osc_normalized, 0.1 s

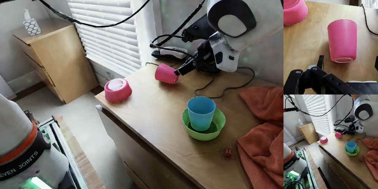R 555 24 83, -19 74 -64, 97 25 0, 88. Camera 124 -398 450, 38 69 -62, 79 -59 -16

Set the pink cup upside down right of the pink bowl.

[-0.011, 0.029, -0.035, 0.000, 0.000, 0.000, -1.00]
